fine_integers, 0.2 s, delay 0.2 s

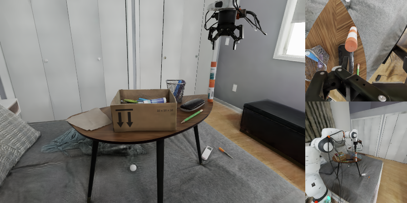R 613 -131 265, 0 0 -100, -93 -36 0, 88. Camera 44 593 300, 82 -48 -32, -51 -86 -1
61292,-13139,26506,25917,-17723,-51,8800

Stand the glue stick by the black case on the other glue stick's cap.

done
